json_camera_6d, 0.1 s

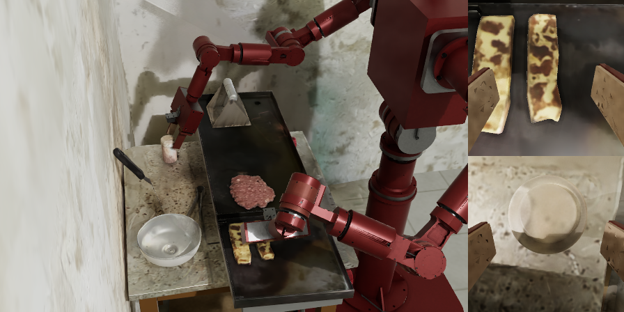R -185 -57 1801, -41 80 44, -33 -58 74, 70. L 79 186 1384, -10 22 97, 99 -10 12, 60. Camera 1143, 0 -79 -61
{"right": {"position": [-0.185, -0.057, 1.801], "rotation": [-0.853, -0.159, -0.498, -0.326, -0.582, 0.745], "gripper": 0.070}, "left": {"position": [0.079, 0.186, 1.384], "rotation": [-0.120, -0.971, 0.204, 0.988, -0.097, 0.123], "gripper": 0.060}}

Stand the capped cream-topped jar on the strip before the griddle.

{"right": {"position": [-0.190, -0.049, 1.805], "rotation": [-0.852, -0.155, -0.500, -0.330, -0.581, 0.744], "gripper": 0.069}, "left": {"position": [0.079, 0.187, 1.384], "rotation": [-0.120, -0.971, 0.205, 0.988, -0.096, 0.123], "gripper": 0.060}}
